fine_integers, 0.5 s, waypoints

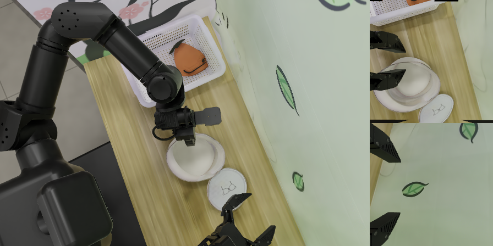R 485 -230 267, 95 16 -27, 17 -99 0, 108. L 392 79 173, 13 -5 -99, -36 -93 0, 41. Camera 316 -38 1243, 7 14 -99, 90 -44 0
48456,-23041,26657,-24203,-1999,-18282,10780,39153,7866,17266,30582,-5631,2131,4148

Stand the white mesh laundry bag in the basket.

48456,-23041,26657,-24203,-1999,-18282,10780,39602,7429,11018,30599,-5604,2202,4190
